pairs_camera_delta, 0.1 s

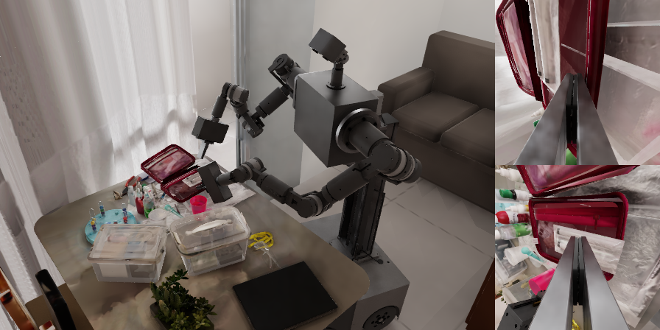R -199 -41 1821, -37 91 17, 60 10 80, 0. L -195 90 1760, -57 18 80, 43 89 10, 0. Camera 1120, 0 -83 -56

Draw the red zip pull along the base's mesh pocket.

L: position x=+0 y=+0 z=+0 rotation rx=-0.1 ry=+0.0 rz=+0.0
